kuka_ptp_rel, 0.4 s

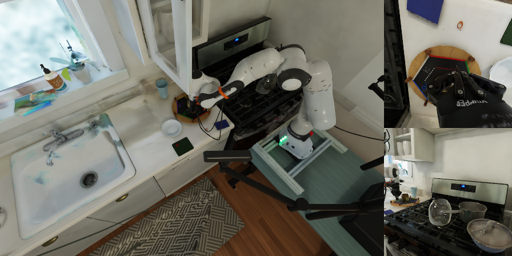R joints 50 32 -8 -103 3 135 33, 450 -482 63, -2 -2 -100, 99 17 -2, 1. Camera 867 132 1056, -28 -44 -85, -84 54 0

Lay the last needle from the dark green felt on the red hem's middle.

PTP_REL {A1 -0.25, A2 1.41, A3 -0.06, A4 -0.43, A5 0.23, A6 1.88, A7 2.02}
GRIP(0.0)
